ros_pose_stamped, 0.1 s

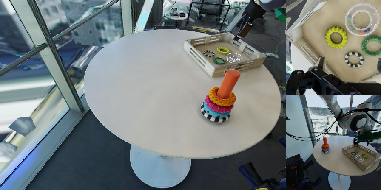R 729 -236 143, 32 -10 -94, -61 74 -29, 88. Camera 281 510 499, 61 -32 -72, -47 -88 -1
pose: {position: {x: 0.7285, y: -0.2356, z: 0.1427}, orientation: {x: -0.345, y: 0.923, z: -0.106, w: 0.132}}
gripper: {position: 0.0876}

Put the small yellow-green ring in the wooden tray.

finished: true
